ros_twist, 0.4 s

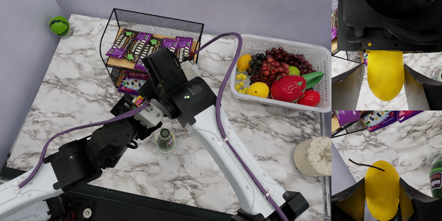R 360 62 214, 44 32 -84, -36 -79 -50, 49. L 324 82 222, 89 -26 -38, -40 -83 -39, 62. Camera 134 -29 779, 32 7 -94, 18 -98 -1

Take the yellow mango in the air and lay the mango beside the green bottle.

right_twist: {linear: {x: 0.000, y: 0.000, z: -0.001}, angular: {x: 0.00, y: 0.00, z: 0.00}}
right_gripper: {position: 0.030}
left_twist: {linear: {x: -0.001, y: -0.003, z: 0.000}, angular: {x: 0.00, y: -0.01, z: 0.00}}
left_gripper: {position: 0.039}
